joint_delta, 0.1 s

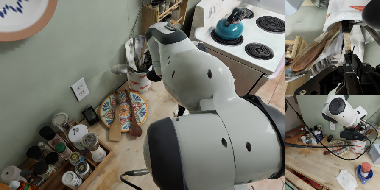R joints -33 15 -10 -112 81 154 -107, 571 -471 262, 76 -17 -63, 11 99 -13, 10. Camera 149 54 866, 39 -44 -81, -75 -66 0

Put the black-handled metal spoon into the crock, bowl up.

R496541499527488487528490
